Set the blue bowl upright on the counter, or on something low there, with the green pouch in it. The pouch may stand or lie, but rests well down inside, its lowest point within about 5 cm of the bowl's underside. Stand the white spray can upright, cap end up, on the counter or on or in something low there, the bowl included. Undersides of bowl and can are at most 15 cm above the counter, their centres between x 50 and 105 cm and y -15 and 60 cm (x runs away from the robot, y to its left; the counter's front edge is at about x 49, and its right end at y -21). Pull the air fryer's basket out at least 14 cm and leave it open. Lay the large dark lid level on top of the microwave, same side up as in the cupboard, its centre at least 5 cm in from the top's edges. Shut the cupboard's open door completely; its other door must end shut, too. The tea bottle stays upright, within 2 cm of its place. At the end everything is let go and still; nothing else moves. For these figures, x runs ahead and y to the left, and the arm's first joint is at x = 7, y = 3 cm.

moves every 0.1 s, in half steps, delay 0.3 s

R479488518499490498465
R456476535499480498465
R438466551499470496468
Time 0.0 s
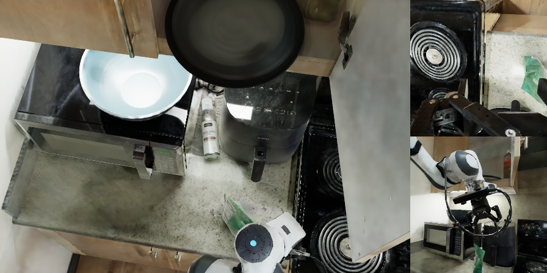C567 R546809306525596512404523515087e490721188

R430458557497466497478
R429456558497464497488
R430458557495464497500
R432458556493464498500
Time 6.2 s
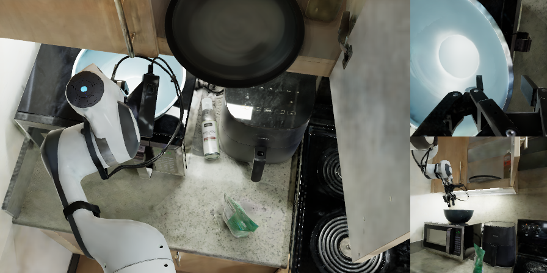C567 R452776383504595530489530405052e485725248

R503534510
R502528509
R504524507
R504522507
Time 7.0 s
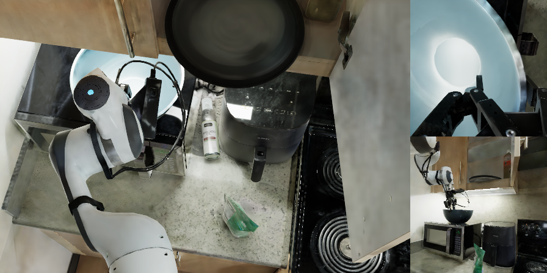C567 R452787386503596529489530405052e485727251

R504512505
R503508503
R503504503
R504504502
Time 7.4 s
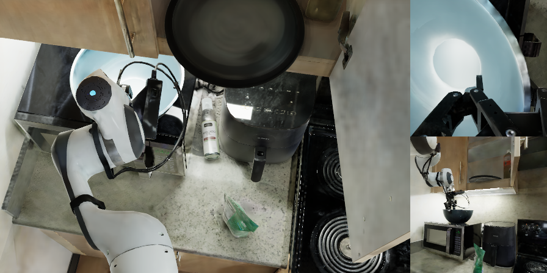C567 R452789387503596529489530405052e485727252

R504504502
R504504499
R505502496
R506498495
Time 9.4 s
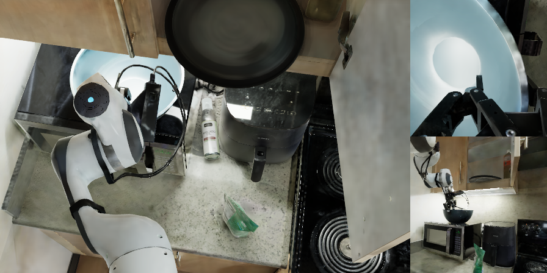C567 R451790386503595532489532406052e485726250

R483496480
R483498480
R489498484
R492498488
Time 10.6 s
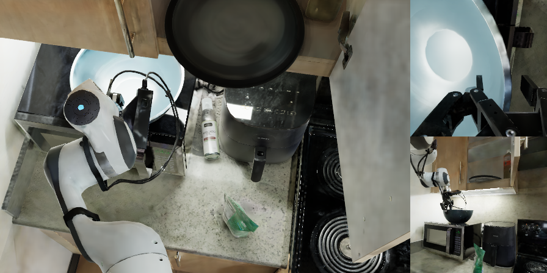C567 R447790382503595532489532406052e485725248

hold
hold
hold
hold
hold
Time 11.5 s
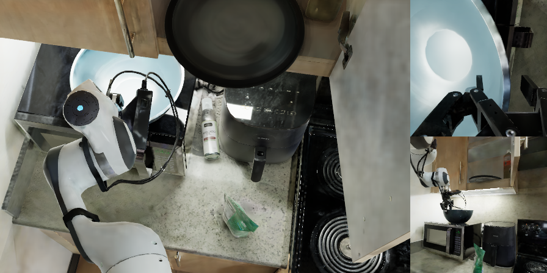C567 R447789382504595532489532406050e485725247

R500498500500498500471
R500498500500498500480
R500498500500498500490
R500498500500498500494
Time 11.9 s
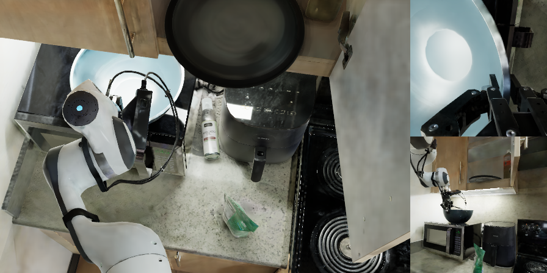C567 R447789382504595532489532406010e485725247

R498468491500498500494
R496440483500498500494
R484434456
R471436433
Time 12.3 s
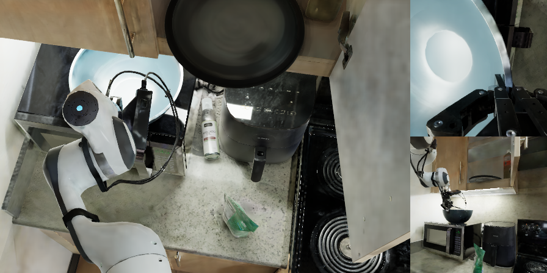C567 R447789382504595532489532406006e485724247

R458448415
R454468403
R454482397
R457492395
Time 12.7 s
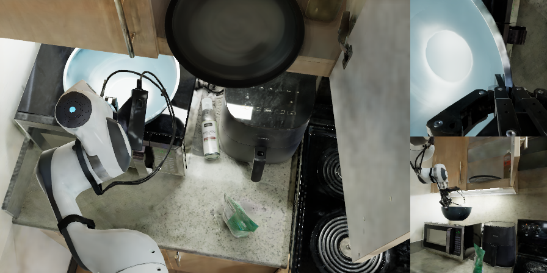C567 R444782376504595532491533406006e485723242

R472494418498506501494
R475494419500506500494
R474494417500506500494
R466494408501506502494
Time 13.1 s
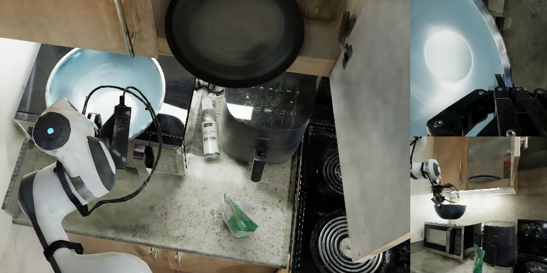C567 R436780363503595532492532406006e485720234

R473492426
R472490421
R472488418
R466490411
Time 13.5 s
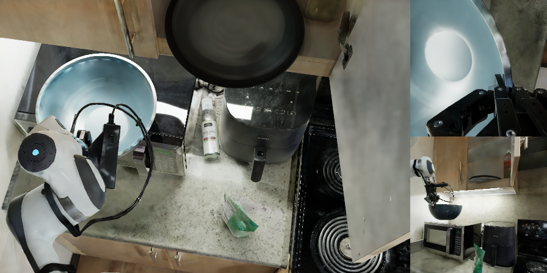C567 R431781353503595531492531405006e486718227

R473490426
R471492423
R469496418
R464498409
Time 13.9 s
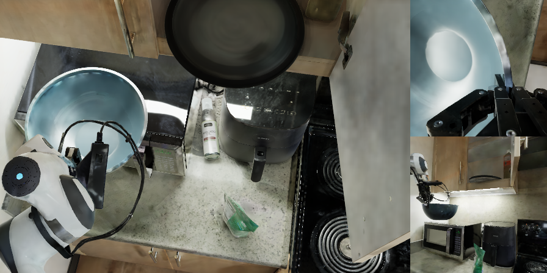C567 R426781342504595532492532406006e488717220

R472496427
R473506426
R472516424500506503494
R467526418500506503494
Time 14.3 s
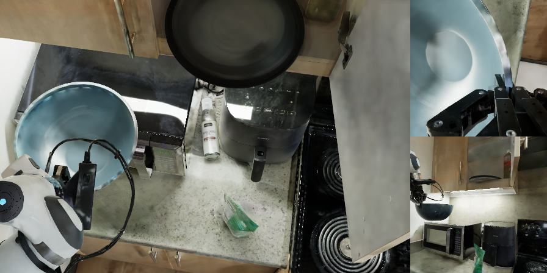C567 R421782332504595532492532406006e489717214

R472520434
R475532443503504503494
R476544450504504505494
R473558450504504505494
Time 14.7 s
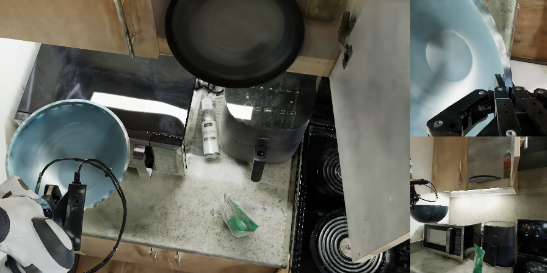C567 R416786322505595531492531405006e490717209

R477544461502504506494
R482550470505506506494
R486556480505506506494
R487570482505506506494
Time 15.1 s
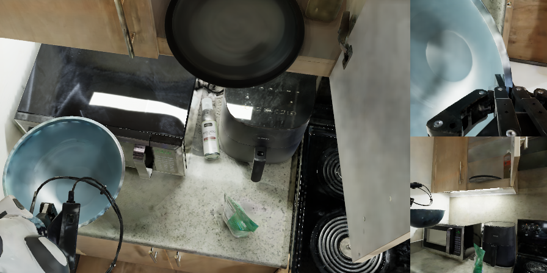C567 R414795314506595530493530405006e490717207

R490552488505504506494
R490558495505504503494
R490564501505504503494
R490576506505504503494
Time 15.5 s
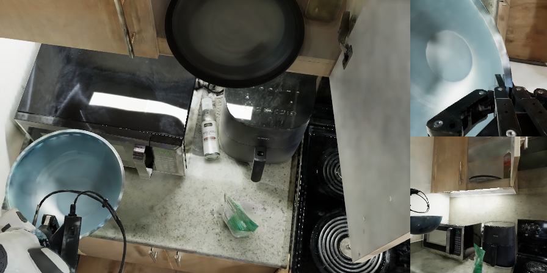C567 R413806311505595530492530405006e490717206

R489560509505504503494
R491564511505504503494
R489566512505504503494
R490578513505504503494
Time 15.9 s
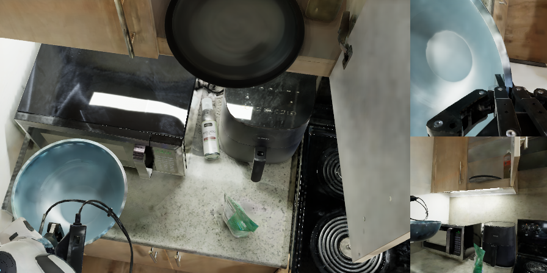C567 R413815310505595530492530405006e489717208

R490560513505504503494
R490564513504504505494
R489566515504504505494
R489578515504504505494
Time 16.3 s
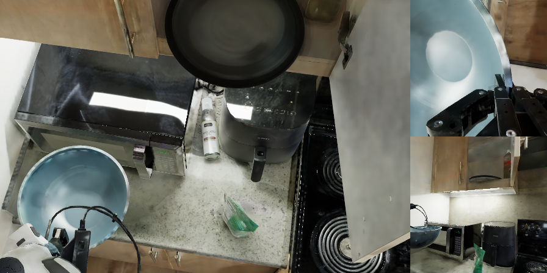C567 R413828309505595530492531405006e486717213

R489560515504504505494
R488566513503504503494
R488564513504504505494
R486564512504504505494
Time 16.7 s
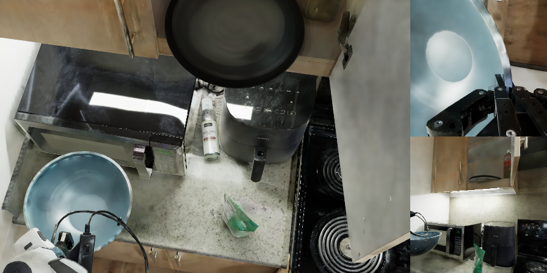C567 R413838309505595531492531405006e484718219

R486554512502504506494
R486546512502504506494
R485536513502504506494
R486528515502506506494
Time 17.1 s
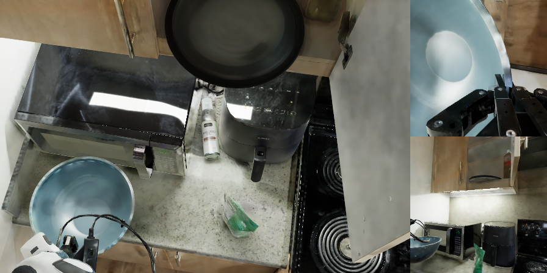C567 R413849309506595531492531405006e481719226

R485520516502506506494
R486514517502506506494
R484510519502504506494
R484508521502504506494
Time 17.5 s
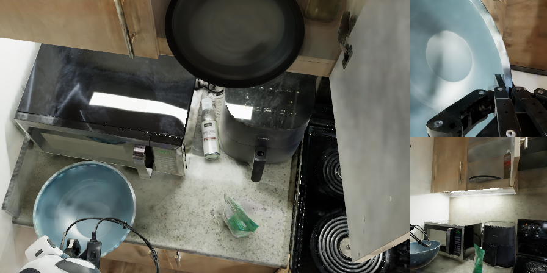C567 R413856309506595531492531405006e479720232

R484508521504504505494
R485512523504504505494
R486510520502506506494
R487508519500506506494
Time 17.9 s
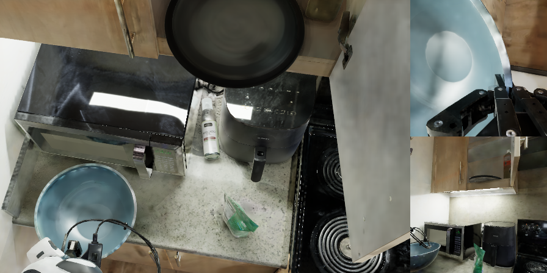C567 R413859309505595531492531405006e478721235

R487506516500506506494
R487504516501504504494
R489504515501504504494
R489504515501504504494
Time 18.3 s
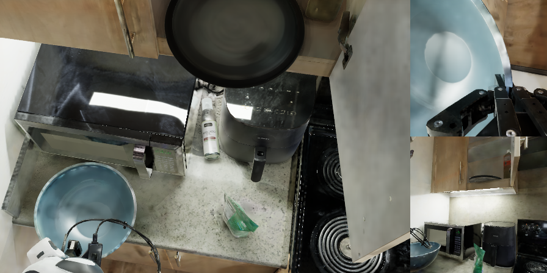C567 R413860309505595532492532406006e478722236

R490502513
R493502511
R495500507
hold
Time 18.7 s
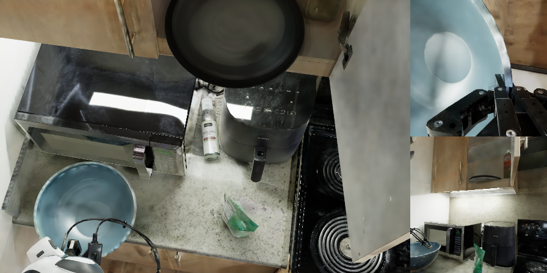C567 R412860310504595532491532406006e478722237

hold
R500500494
R500500494
R500500494
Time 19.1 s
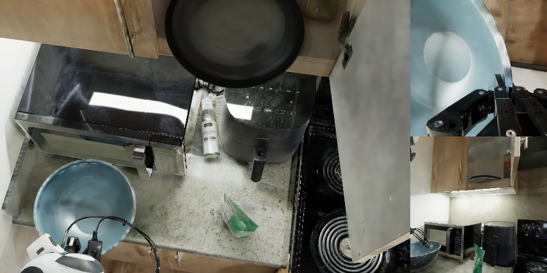C567 R412860312504595532489532406006e478722239

R500500494
R500500494
R502500496
R502500496
R503500497
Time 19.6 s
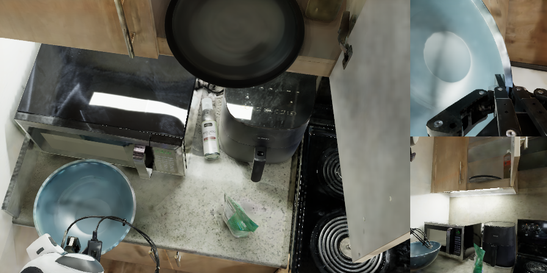C567 R411860311504595532490532406006e478722239

R503500497
R503500497500500500540
R503500497500500500540
R503498497500500500540
R502498499500500500531
R501466492500500500522
R498436483500500500513
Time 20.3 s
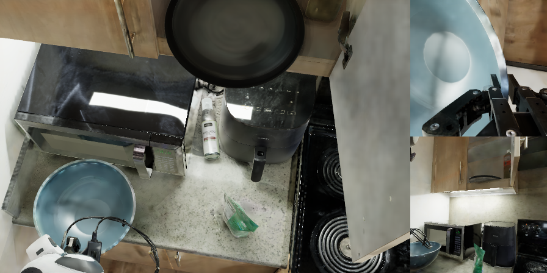C567 R411861311504595532490532406021e478722238

R513394484506502498500
R535360489512502492500
R567348508521504487500
R589348521527506485500
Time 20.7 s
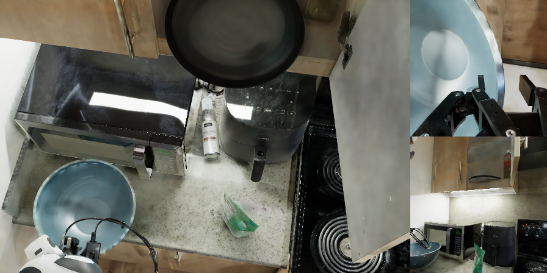C567 R409856310502595531488531406048e479721233

R603356531531508484500
R609364538531510484500
R610368543531510484500
R611368547533510483500
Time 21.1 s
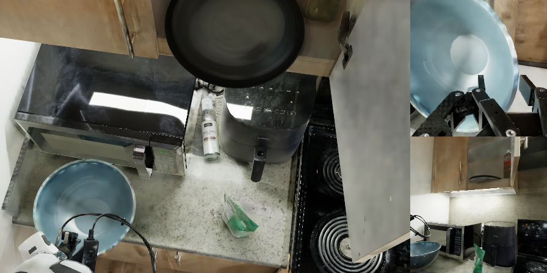C567 R417836313507591542486542410048e484718216

R608368547533510483500
R606368546533510483500
R604366545533510483500
R603366546531510484500
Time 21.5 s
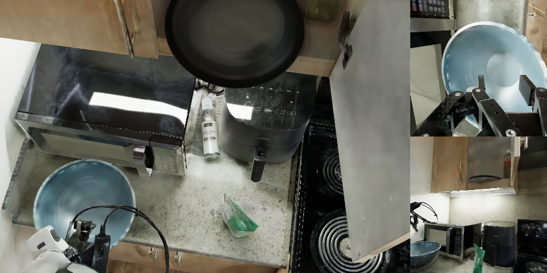C567 R429820320514583553484555418048e488718203

R603368546531510484500
R603368546532512485500
R600366546532512485500
R597364549532512485500
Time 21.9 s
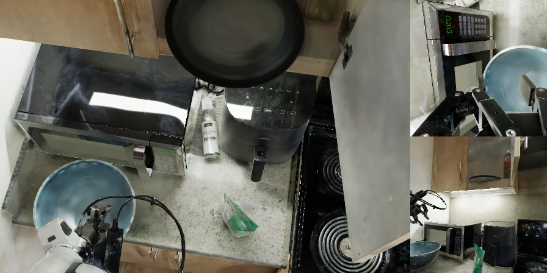C567 R445800330523571567484571431048e489720191

R591362551534512487500
R588362554533512490500
R587364555533510490500
R586364558533510490500
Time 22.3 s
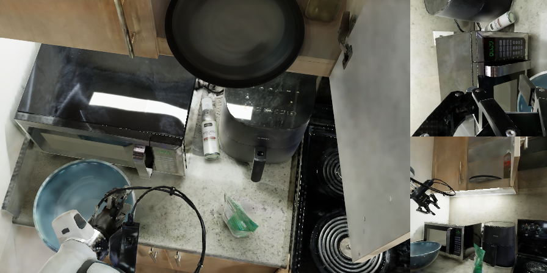C567 R460782337533557575487582444048e487723184

R586364558533510490500
R585364559533510493500
R585362559533510493500
R585362559533510493500
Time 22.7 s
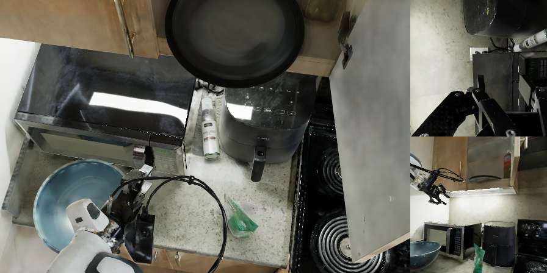C567 R471767343540543581490590457048e484724182

R586362561535510491500
R586364563535510491500
R584366568533510493500
R582368572533510493500
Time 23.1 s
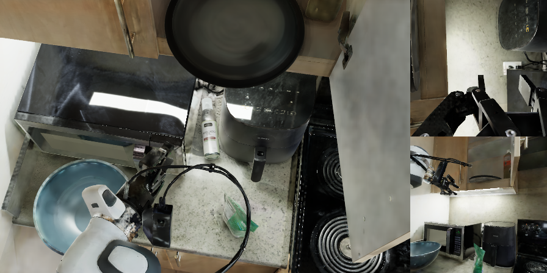C567 R484748351547527584493596473048e479724184

R571378568529508494500
R563390564525506495500
R539424551517502498500
R520450538511500501500
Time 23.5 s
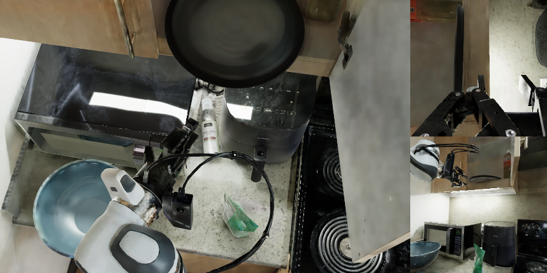C567 R498730357553509584498600490048e476723189

R506470526507500502500
R502478517
R502480514
R505480512
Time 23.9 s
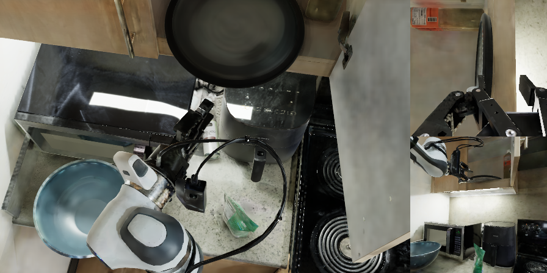C567 R504721363555502583500600498048e476721195

R506484510
R505490509
R502496506
hold
